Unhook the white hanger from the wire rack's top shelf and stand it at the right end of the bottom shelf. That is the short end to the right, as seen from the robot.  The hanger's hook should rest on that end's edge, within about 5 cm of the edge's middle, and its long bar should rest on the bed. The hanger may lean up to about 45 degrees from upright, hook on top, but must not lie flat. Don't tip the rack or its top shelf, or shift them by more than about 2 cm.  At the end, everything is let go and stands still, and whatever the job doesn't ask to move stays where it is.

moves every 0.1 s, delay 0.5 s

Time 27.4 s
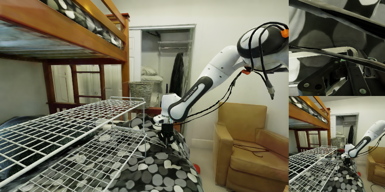C511 R539619418500600498587499450015e610479361

hold
R501499499
R501498498
R501498498
R501498498
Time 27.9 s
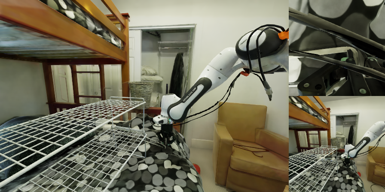C511 R538620419499600497588500452015e610481363

R501498498
R501498499
R501498499
R501498499
R501498499500501500525
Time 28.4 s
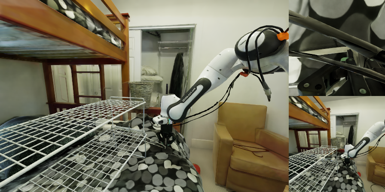C511 R538620419499600497588499452015e610481363

R501498499500501500525
R501498499500501500525
R501498499500501500516
R501499499500501500507
R501500498
R501500498
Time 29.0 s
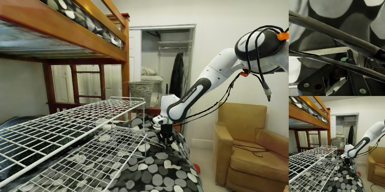C511 R538620419499600497588499452020e610481363

R501500498
R501500498
R501500498
R501500498
R501500498
R501489499
R502477500
R504466502
R507459504
R513461507
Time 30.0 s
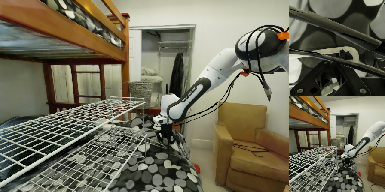C511 R538620419499600497587499451041e610481362

R518466509
R520476509
R518485508500497501500
R514492506500497501500
R510495504499497501500
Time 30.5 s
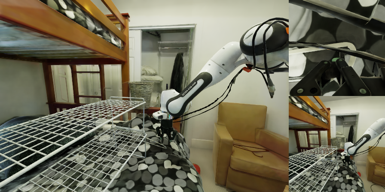C511 R538611420500600497586499449041e611477359

R508495503499497501500
R507495504499497501500
R508494505500497502500
R507494505500497502500
R505495504
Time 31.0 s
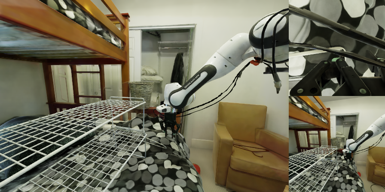C511 R544603424500600498586499449041e614472354

R503497503
R501498502
hold
hold
hold
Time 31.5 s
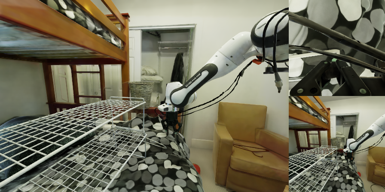C511 R547602425500600498586498450041e615471354

hold
hold
hold
hold
hold
